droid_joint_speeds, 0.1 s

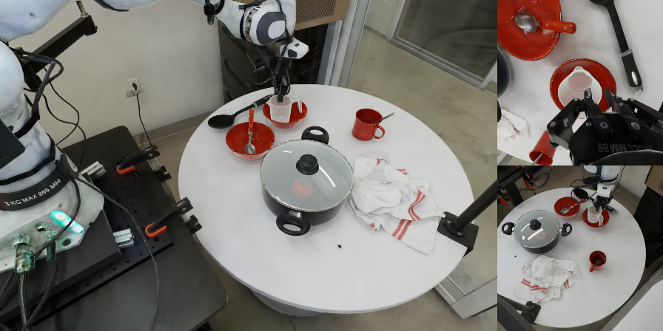R joints 28 74 -19 -61 19 129 32, 708 191 83, -4 -9 -100, 36 93 -10, 32. Camera 141 -474 690, 36 56 -75, 82 -56 -3

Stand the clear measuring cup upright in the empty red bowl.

[0.05, -0.20, -0.03, -0.16, -0.01, -0.05, 0.00, 0.64]
